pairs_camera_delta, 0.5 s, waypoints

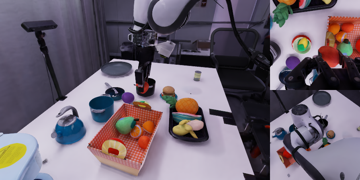R 32 -11 636, -3 90 44, -34 41 -85, 41. Camera 494, -1 -87 -50

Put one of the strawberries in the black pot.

position x=+13 y=-93 z=+190 rotation rx=+4.7 ry=-4.2 rz=+4.4 grip=-40
